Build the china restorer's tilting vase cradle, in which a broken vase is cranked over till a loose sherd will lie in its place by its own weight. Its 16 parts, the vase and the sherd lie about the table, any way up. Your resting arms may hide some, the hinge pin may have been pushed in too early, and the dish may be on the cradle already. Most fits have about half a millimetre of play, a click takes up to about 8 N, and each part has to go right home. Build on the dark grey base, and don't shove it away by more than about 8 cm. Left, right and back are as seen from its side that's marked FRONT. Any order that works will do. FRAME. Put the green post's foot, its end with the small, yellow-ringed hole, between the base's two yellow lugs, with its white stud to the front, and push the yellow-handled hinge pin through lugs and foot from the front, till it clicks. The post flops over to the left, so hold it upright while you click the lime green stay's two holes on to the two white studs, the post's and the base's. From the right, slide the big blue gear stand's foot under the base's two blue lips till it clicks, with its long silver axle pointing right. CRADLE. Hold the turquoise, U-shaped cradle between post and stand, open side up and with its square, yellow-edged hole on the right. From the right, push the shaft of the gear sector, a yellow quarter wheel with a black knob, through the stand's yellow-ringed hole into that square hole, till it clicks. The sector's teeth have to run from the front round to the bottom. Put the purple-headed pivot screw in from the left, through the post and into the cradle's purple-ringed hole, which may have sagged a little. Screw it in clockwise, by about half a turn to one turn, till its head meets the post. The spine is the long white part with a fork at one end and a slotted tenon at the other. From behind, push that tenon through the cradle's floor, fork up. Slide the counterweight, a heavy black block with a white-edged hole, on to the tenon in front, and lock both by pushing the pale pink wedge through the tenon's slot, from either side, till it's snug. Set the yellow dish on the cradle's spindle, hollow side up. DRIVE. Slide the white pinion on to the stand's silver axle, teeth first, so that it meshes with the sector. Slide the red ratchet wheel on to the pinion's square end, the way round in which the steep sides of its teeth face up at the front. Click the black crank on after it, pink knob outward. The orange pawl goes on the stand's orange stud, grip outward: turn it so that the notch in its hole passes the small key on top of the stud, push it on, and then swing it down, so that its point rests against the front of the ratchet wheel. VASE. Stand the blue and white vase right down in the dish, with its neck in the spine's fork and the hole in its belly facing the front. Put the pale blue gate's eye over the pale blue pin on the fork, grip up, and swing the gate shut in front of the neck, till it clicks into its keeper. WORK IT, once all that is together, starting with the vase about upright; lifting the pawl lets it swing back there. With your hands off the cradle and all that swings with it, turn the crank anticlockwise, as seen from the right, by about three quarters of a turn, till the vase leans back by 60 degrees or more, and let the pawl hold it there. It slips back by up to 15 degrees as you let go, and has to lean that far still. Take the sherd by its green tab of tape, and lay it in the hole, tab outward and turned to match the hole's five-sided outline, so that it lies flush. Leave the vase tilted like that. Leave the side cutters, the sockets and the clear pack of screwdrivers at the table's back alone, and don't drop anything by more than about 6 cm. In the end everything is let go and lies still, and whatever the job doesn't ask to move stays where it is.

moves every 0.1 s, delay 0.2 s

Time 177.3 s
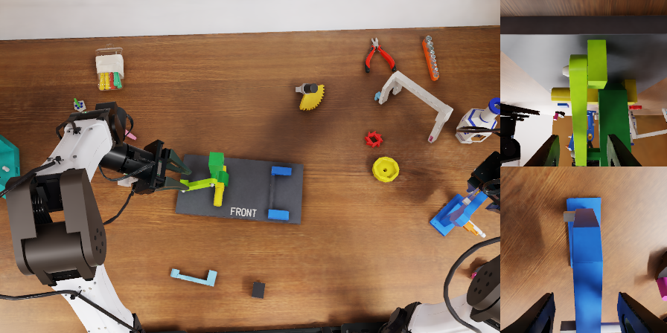C569 R614696309501600500565499424042 L470710322576564493510500600032

R500509499
R500508499
R500507499
R500505499
